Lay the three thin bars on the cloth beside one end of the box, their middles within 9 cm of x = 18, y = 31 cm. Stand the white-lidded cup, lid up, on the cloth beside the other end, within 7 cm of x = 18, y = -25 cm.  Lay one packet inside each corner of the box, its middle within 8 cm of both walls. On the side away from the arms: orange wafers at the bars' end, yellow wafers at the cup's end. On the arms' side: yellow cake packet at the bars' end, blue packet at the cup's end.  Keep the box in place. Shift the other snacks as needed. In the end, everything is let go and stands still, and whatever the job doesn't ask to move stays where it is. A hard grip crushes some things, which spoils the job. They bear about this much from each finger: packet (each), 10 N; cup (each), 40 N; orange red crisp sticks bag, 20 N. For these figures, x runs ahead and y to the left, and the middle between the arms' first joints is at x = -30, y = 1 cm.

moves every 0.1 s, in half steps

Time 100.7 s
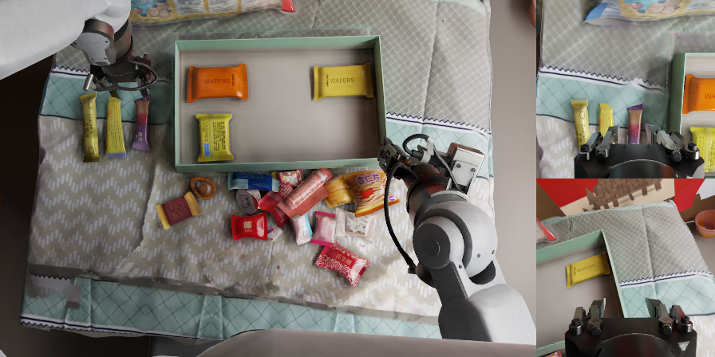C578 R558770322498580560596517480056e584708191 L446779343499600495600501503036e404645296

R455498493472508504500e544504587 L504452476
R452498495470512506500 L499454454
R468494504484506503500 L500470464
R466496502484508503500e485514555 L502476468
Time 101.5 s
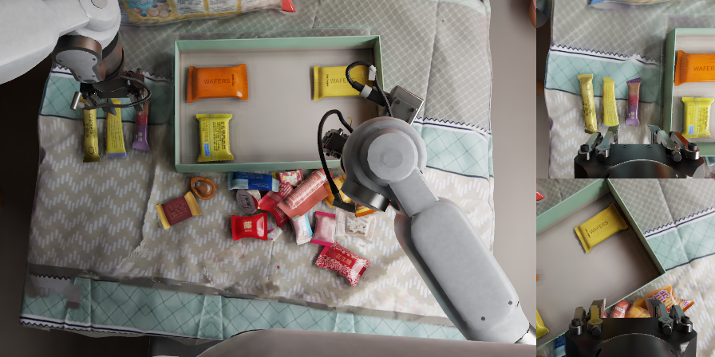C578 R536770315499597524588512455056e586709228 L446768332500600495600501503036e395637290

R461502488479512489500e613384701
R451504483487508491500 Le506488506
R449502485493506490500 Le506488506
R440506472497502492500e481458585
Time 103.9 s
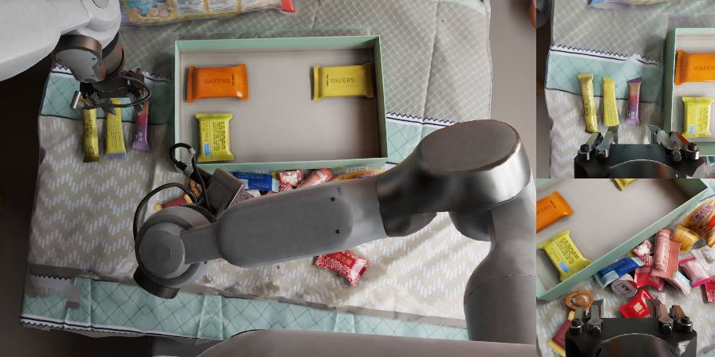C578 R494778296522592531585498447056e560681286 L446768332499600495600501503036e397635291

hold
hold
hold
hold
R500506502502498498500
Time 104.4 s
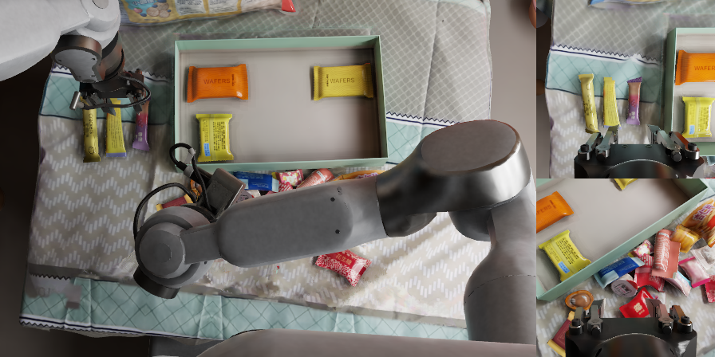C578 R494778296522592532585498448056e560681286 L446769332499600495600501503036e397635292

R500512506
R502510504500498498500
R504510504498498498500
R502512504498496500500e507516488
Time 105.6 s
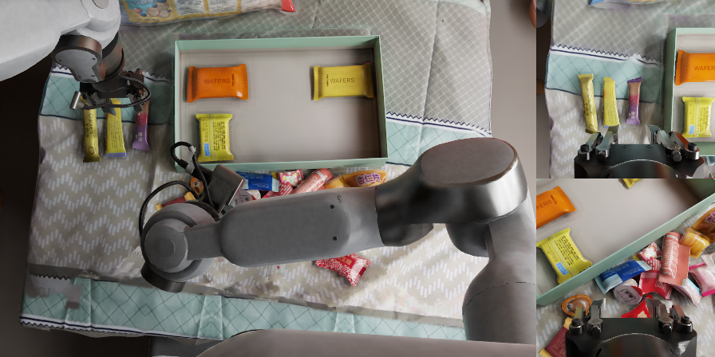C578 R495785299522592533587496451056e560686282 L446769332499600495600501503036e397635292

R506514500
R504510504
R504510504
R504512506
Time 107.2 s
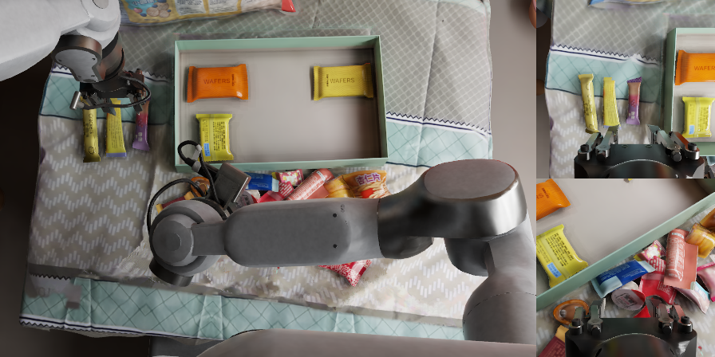C578 R496791301522592532587496451055e562691278 L446769332499600495600501503036e397635292

R502502498498500500494
R502500500500500500489
R502500502500500500492
R500500500500500500495
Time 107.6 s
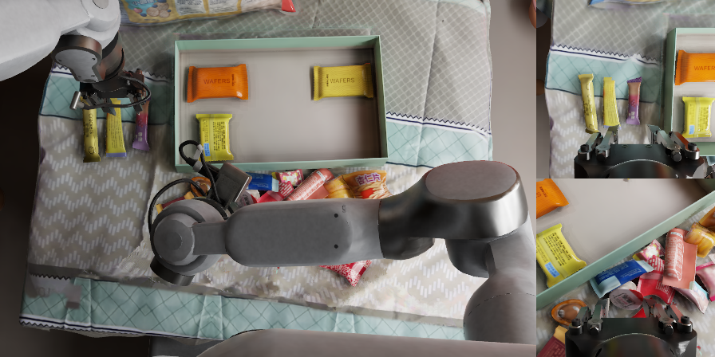C578 R497792301522592532587496451045e562691277 L446769332499600495600501503036e397635292

hold
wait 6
R495486492500500500494
R491472485500500500494
R487446489500500502494
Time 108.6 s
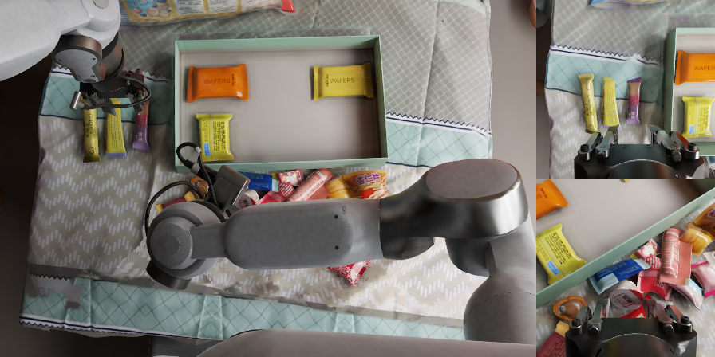C578 R496788299523592531587496450044e562690279 L446769332499600495600501503036e397635292

R490430493500498502504
R492428501
R496432504
R498460504
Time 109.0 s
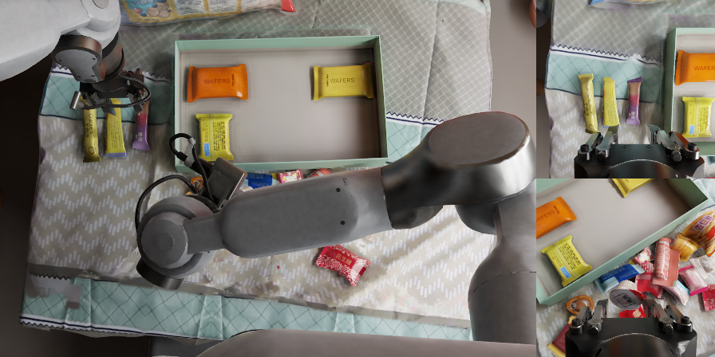C578 R495775298522592531587496450044e561679288 L446769332499600495600501503036e397635292

R498488504
R502502496
hold
hold
R526498500501506508500
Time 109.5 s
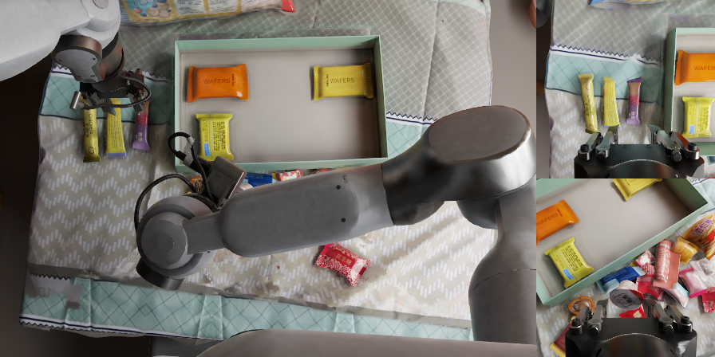C578 R496774299521592532587498450044e564677288 L446769332499600495600501503036e397635292

R550496505501514518500
R567494506499516522500
R562492502500516524500
R564492502498516526500e624514430
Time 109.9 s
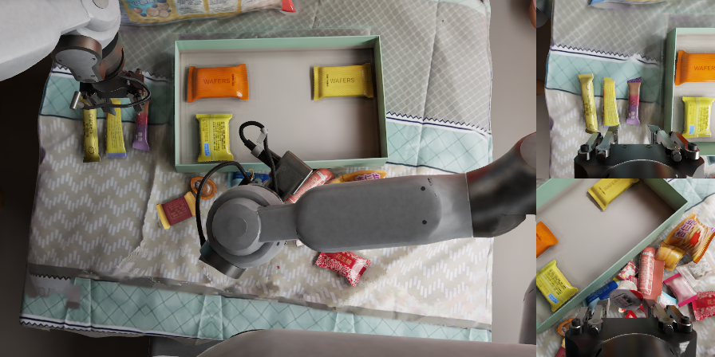C578 R509774300509595530580511440044e586677281 L446769332499600495600501503036e397635292

R564492502498516526500e621516414
R565494506498518524500
R563496510496518524500
R563496518496518524500e586498404
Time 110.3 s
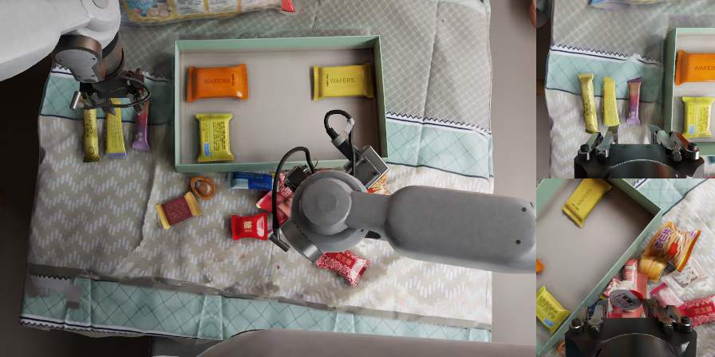C578 R522773302495596528568523431044e608677264 L446769332499600495600501503036e397635292

R566498522496518524500e576496403
R564502524496518524500
R564502532495518522500
R566504534493518522500
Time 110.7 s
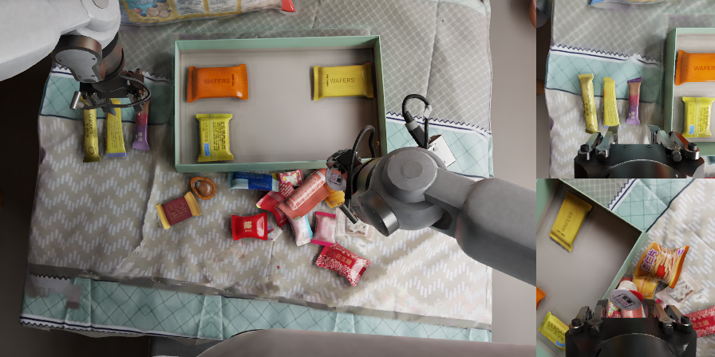C578 R532774306482595525556531423044e620675249 L446769332499600495600501503036e397635292

R568504536493518520500
R570506536493518520500e524496440
R568506536493518520500e516506441
R570510534491520521500
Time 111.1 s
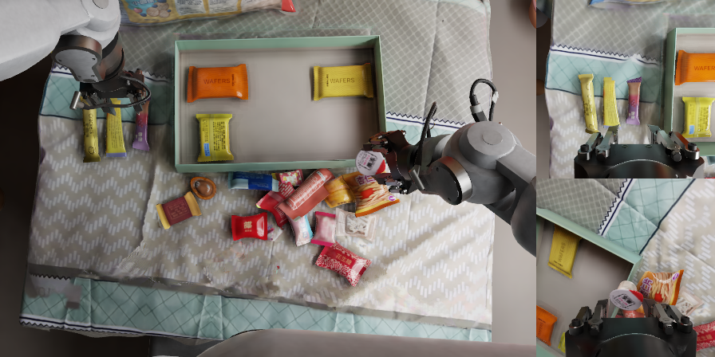C578 R544775312468592522539534415044e626673236 L446769332499600495600501503036e397635292

R571506538491518521500
R573506537491518521500e498520464
R575508537491518521500e477558447
R568512532487518521500
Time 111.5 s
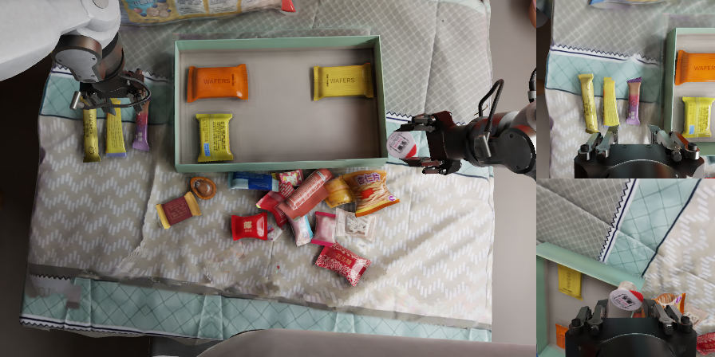C578 R557775319455587520524533409044e624678229 L446769332499600495600501503036e397635292

R568512534487518521500
R566520536489518521500e439576490
R562532530487518519500e438568506
R539524518491512511500
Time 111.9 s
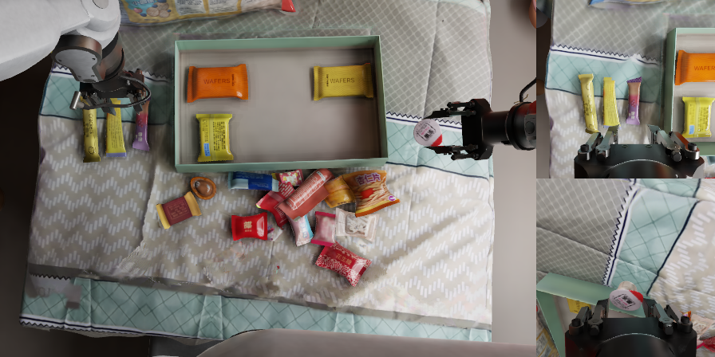C578 R567779324446582518510527404044e613692228 L446769332499600495600501503036e397635292

R527526514496508506500
R519532513498504506500e461532515
R519536509496504506500e453538515
R510526507496504506500
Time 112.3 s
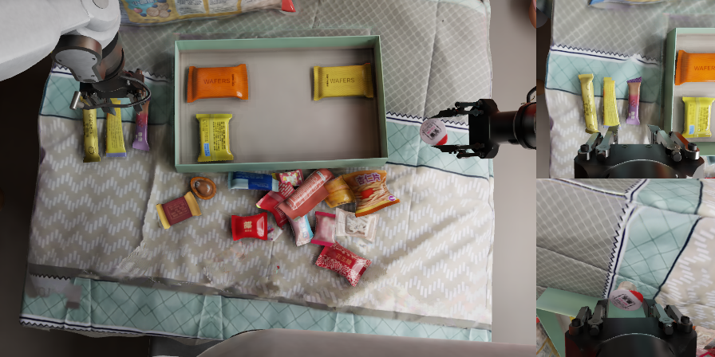C578 R570785326443580517507526404044e606698230 L446769332499600495600501503036e397635292

R510520505
R506516504e470520504
R502518502e466524502
R498516502
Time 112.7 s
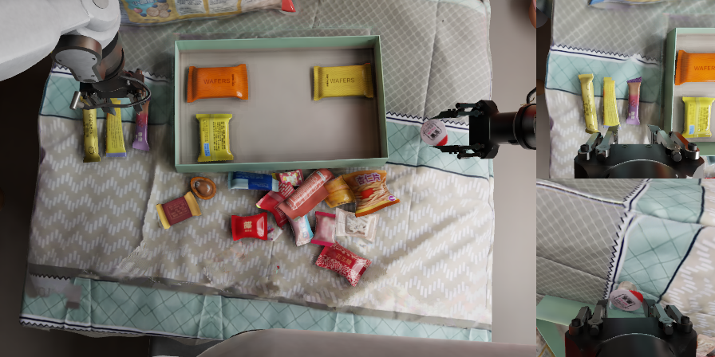C578 R571788327442580517506525404044e602701232 L446769332499600495600501503036e397635292

R504514500
R502512502
R500512504e480512503
R500508502e482512503
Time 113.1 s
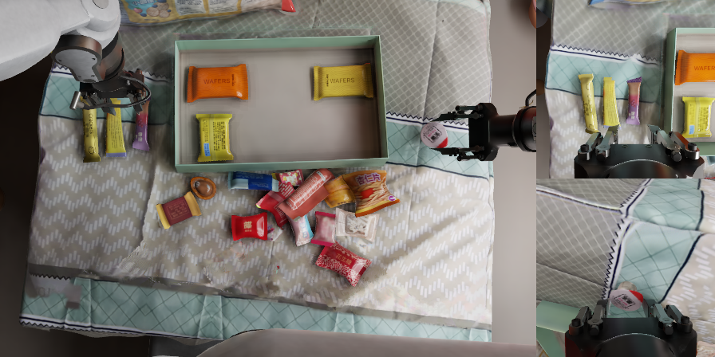C578 R571791327442580517506526404044e600702233 L446769332499600495600501503036e397635292

hold
hold
hold
R500502498500502500514 L517502487508486499491
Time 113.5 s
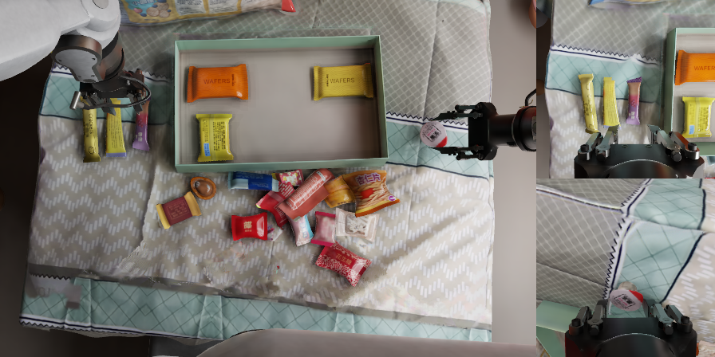C578 R571791327442580518506526403045e599702233 L447769333499600497600501505035e396635291

R500502498500502500511 L536502474514472499491
R506476498500500500507 L547504455514470499494
R512452499 L549504455514470499500e472540472
R524436494 L545504455512472495500e470550468
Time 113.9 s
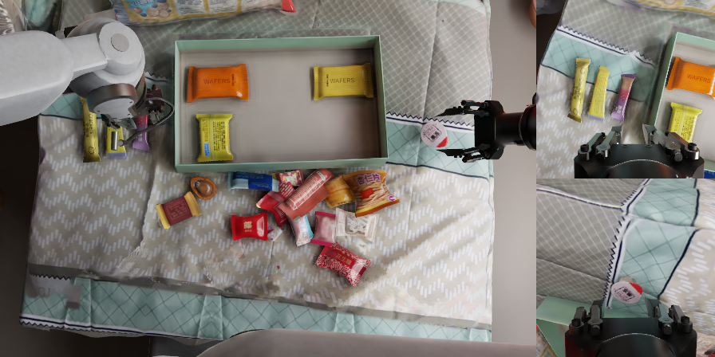C578 R573785326442580517506525403054e601701231 L455769327498600509596499528028e392639288

R523434484 L545506459512474493500
R517450487e508498475 L532504470508482497500
R516460475e506500468 L536504468508480495500e487542479
R520462461 L542504467514470493500e486556471
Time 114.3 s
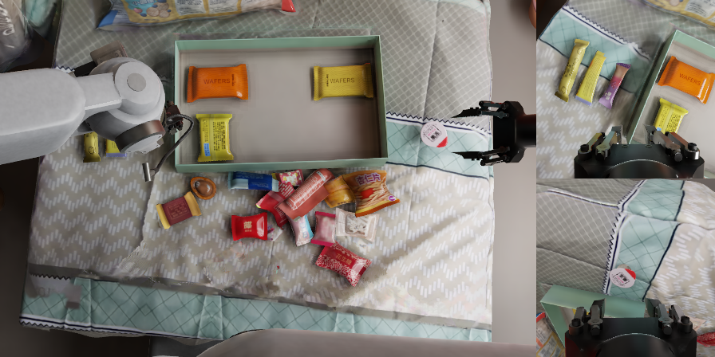C578 R576776323442580517506525403054e603701226 L461770324499599517590494542028e390645284

R525462458 L547508453513468491500
R522464463 L549506453513470491500
R511480477 L551504457513472491500
R504494494 L551504457513472489500e502572470
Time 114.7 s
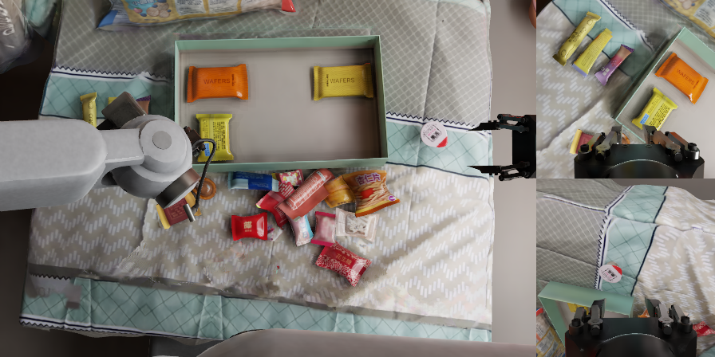C578 R581770315443580518506525403054e607698218 L471770316499595530575481563028e390657280

L549506457515472487500e501584460
L549510451511468485500
L551508453511470485500
L551506455513470485500e522682318
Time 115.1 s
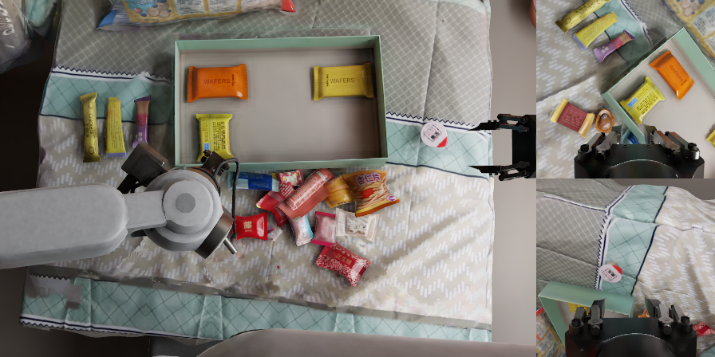C578 R581770315443580518506525403054e607698218 L481770311500591542559466573028e392679264

L544512443511464481500e543666299
L544514441509464479500
L539516449509468481500
L536514460509472483500e574566339
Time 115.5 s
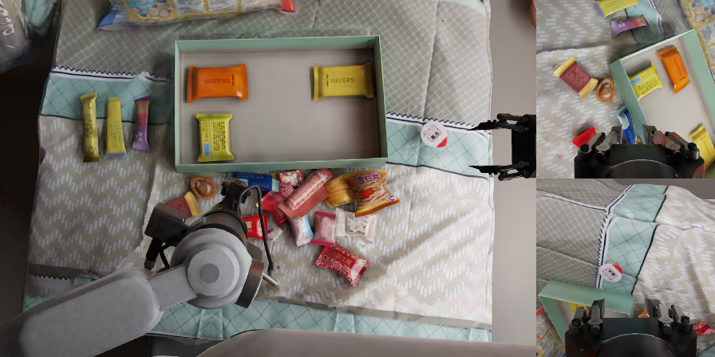C578 R581770315442580518506525403054e607698218 L491771304501585552536451580028e403703229

L520512471503480490500e557538384
L513520479503480488500
L512518497511478485500
L509524487505482490500e552510408
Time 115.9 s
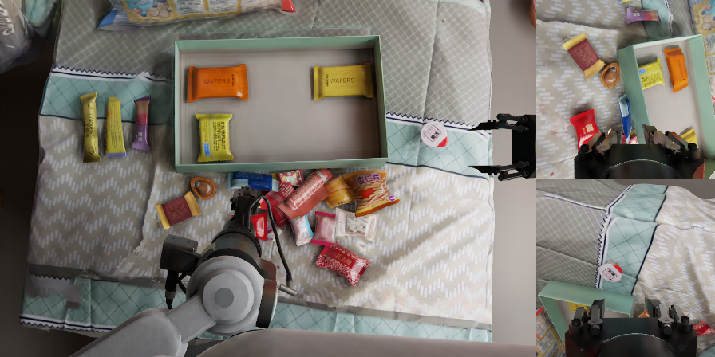C578 R581770315442580518506525403054e607698218 L495773302501582557519444580028e413709210

L501522492504488494500e547506427
L496518502504490494500
L494518502502490494500
L496516506504490494500e526500468
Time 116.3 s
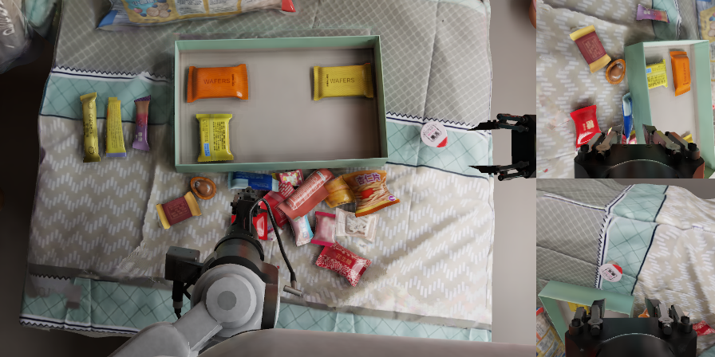C578 R581770315442580518506526403054e607698218 L495776303501580560511440579028e420710200

L498516504504490494500e526500468
L498518498502492496500
L496510498
L496506496
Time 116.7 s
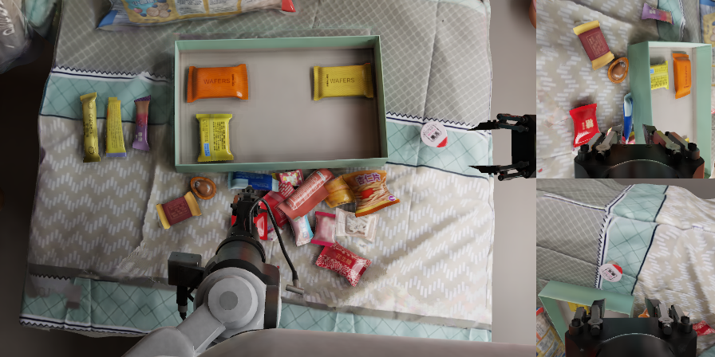C578 R581770315442580518506526403054e607698218 L495778304501579562506438578028e423710197

L498502498
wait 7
L498506504
L498510506
L501510508e525502480
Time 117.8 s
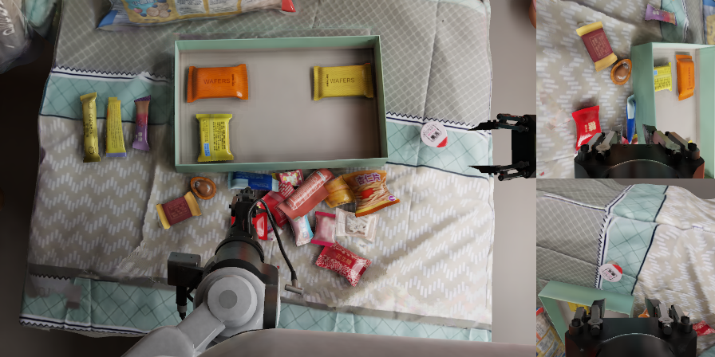C578 R581770315442580518506525403054e607698218 L495779304501579561506439579028e424710196

L501508510e536502472
L498512504
L496512506
L501510508e527502484
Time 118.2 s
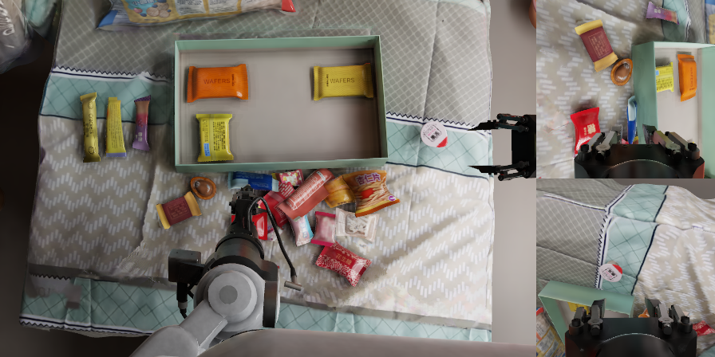C578 R581770315442580518506525403054e607698218 L495781305501579561506439579028e428710193

L501508512e531502484
L498510506
L499510508
L503510510
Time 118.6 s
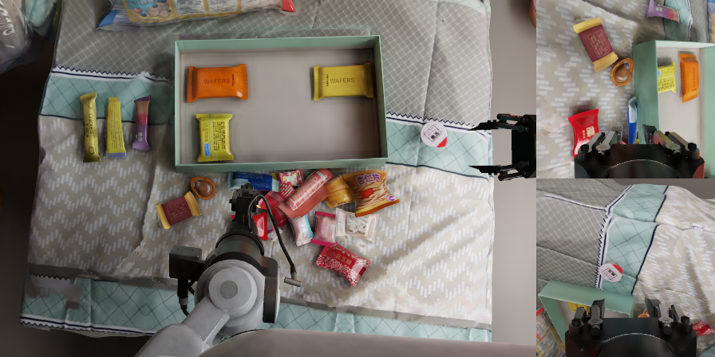C578 R581770315442580518506525403054e607698218 L495784306500579561506439579028e432710191

L503508512
L501506514
L503508514
L503506514e512504503
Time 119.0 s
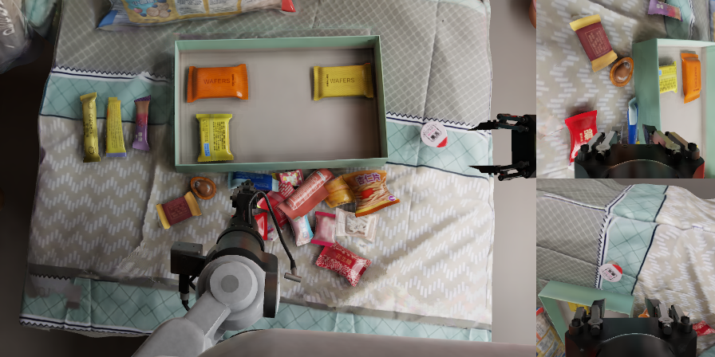C578 R581770315442580518506525403054e607698218 L495785308500579561506439579028e433711192

L503506512e512504503
L501508512
L501508512
L501506512
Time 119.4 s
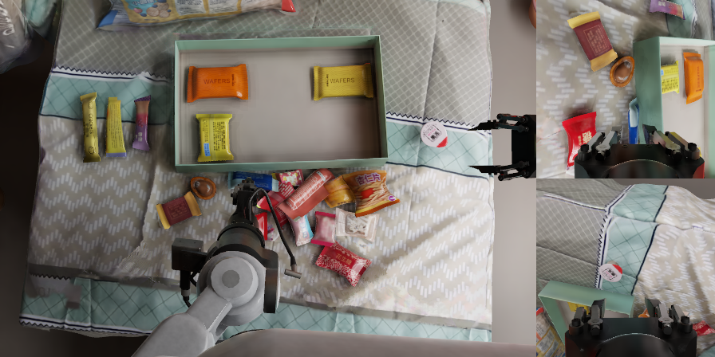C578 R581770315442580518506525403054e607698218 L495788309500579561506439579028e435712193

L503504512
L503504512
L503504512
L503504512
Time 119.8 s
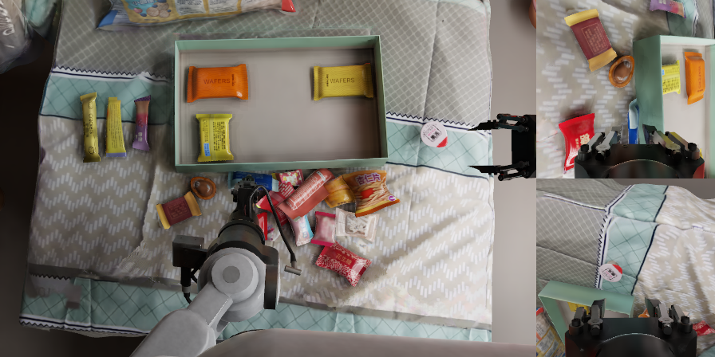C578 R581770315442580518506525403054e607698218 L495789311500579561506439579028e435712194

L503504510
L503504512
L503504512
L503500510
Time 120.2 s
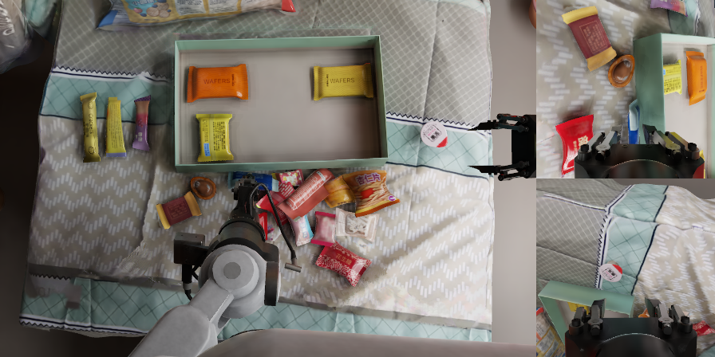C578 R581770315442580518506525403054e607698218 L495791312500579561506439579028e436713195

L502498506e493502510
L502498506e491502509
L502498506
hold
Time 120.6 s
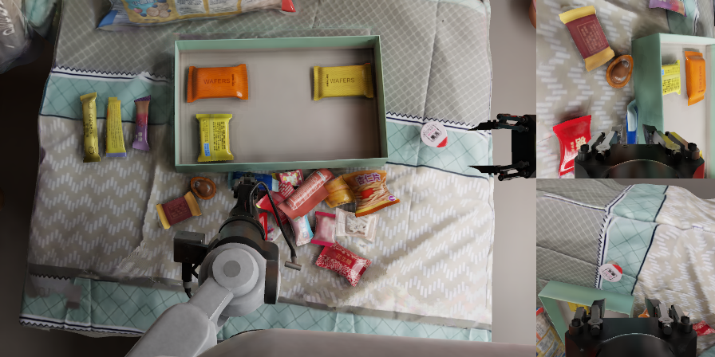C578 R581770315442580518506525403054e607698218 L495790313500579561506439579028e435713196

L502498500500500500482
L502498500500500500482
L500500500500500500488
hold
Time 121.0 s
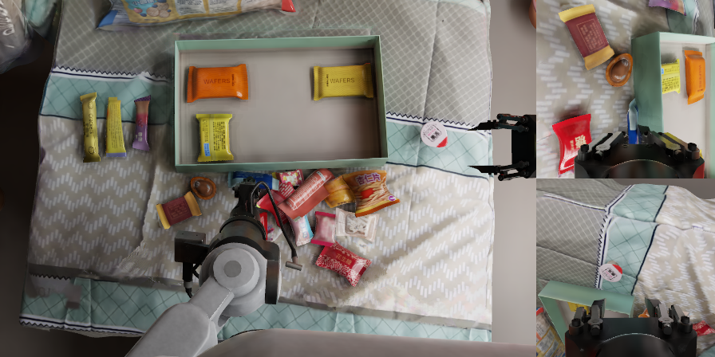C578 R581770315442580518506525403054e607698218 L496790312501579561506439579012e435713196

hold
hold
hold
L497484490
L497466482
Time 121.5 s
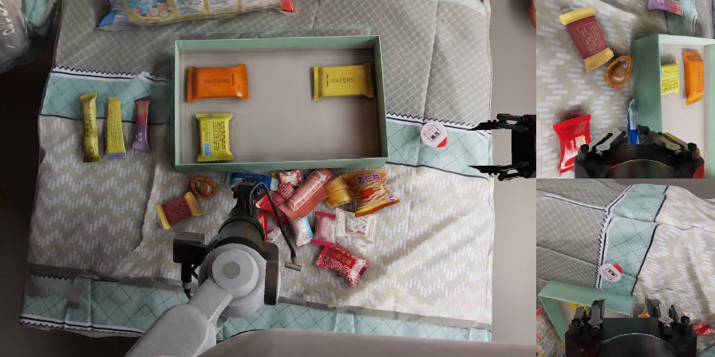C578 R581770315442580518506525403054e607698218 L495788312500579561506439579012e434712196

L501442484
L503426490
Re500500500 L504448498e490496497
L504454498e498498494
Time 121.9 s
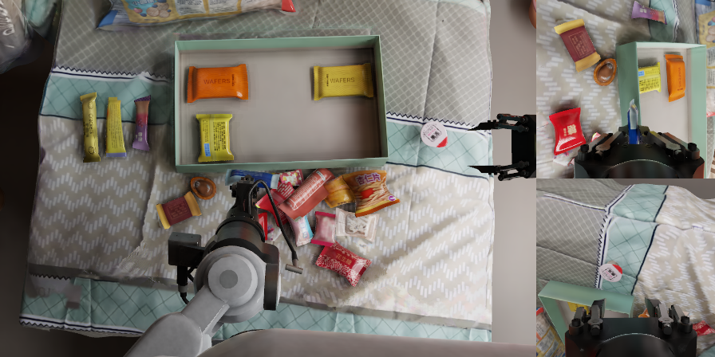C578 R581770315442580518506525403054e607698218 L495777310500579562506439579011e431711195

Re500500500 L500474494e488498505
Re500500500 L504486500e477500517
L502472500
L502472502
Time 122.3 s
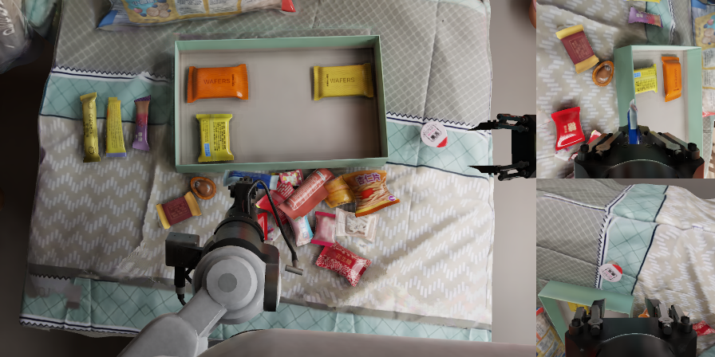C578 R581770315442580518506525403054e607698218 L495772309500579561506439579011e428711197

L504482504
hold
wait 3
L517500509494516502500
L535500520490532507500
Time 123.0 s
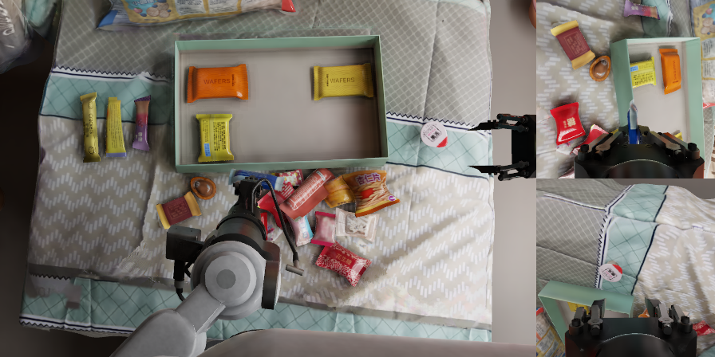C578 R581770315442580518506525403054e607698218 L498772310505581558513442580011e427712200

L538494536494536506500e496514564
L542496531492536505500e494512568
L538498532492536505500
L538494538496538504500
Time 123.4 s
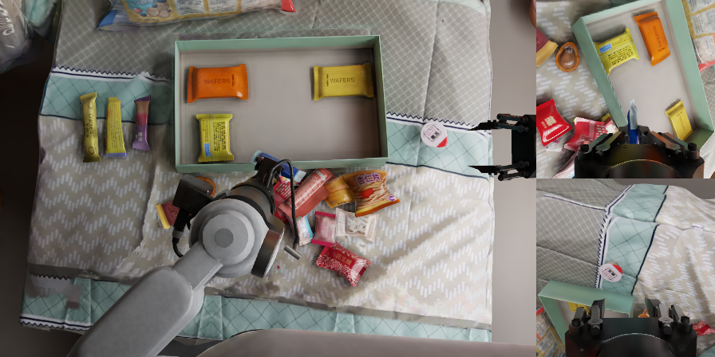C578 R581770315442580518506525403054e607698218 L507771315517585550537447576011e425714215

L538498532498538504500
L538498532498538502500
L538500530498538502500e487494577
L538498534500536502500e487490579
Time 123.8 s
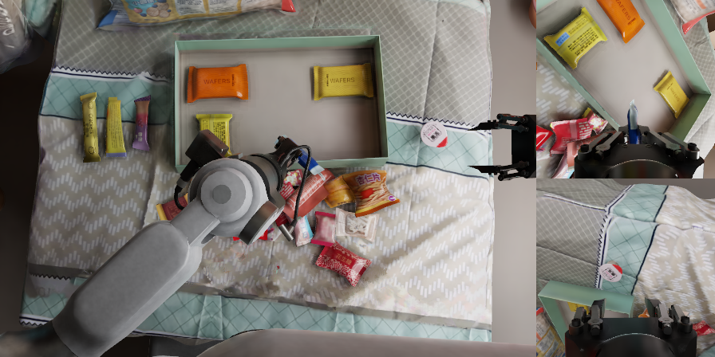C578 R581770315442580518506525403054e607698218 L516771319530586542558449563011e423714229

L540500534502538500500
L540498534502538498500
L536500532502536498500
L538498532504536496500
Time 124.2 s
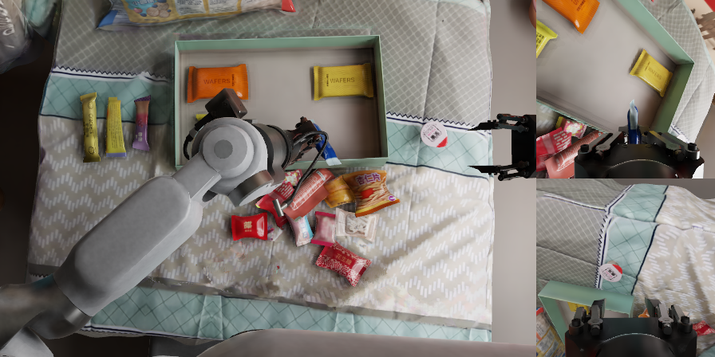C578 R581770315442580518506525403054e607698218 L525771323542585532573447544011e423711242

L538500532506538496500
L536502532508538495500
L538502532508536494500
L540504530507534492500
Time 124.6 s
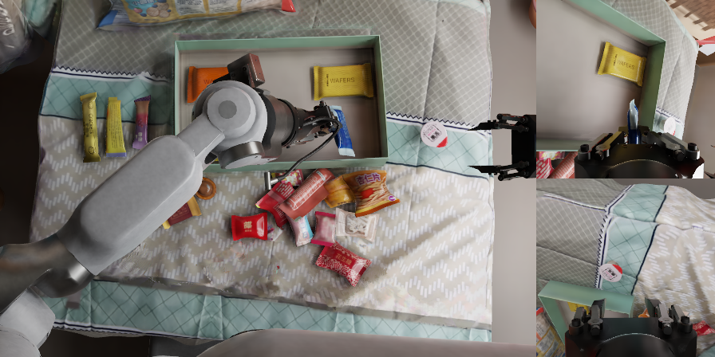C578 R581770315442580518506525403054e607698218 L533771328554581523579442519011e423708254

L540516530509534491500e499466574
L538530530509534491500e499460582
L515546521506522498500
L503548514502510500500
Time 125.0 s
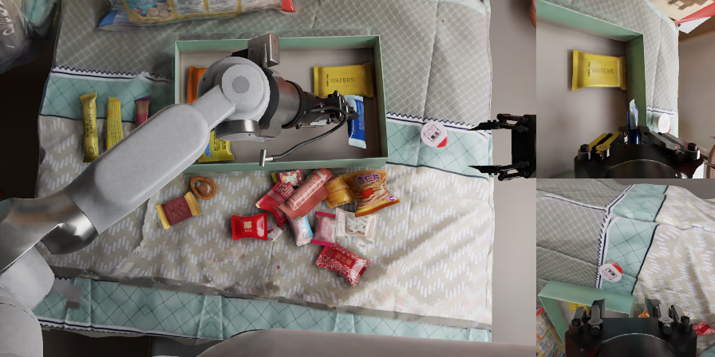C578 R581770315442580518506525403054e607698218 L539777332563576516577437500011e424702266

L508542501500506498500e504482530
L504528506e496476534
L496524504
L498520502
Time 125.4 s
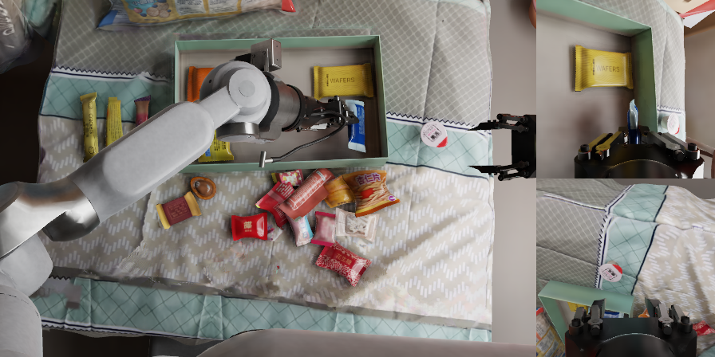C578 R581770315442580518506525403054e607698218 L540783333563576515577436499011e425700270

L500518500e497484522
L504514500e496478528
L496514504
L498514504
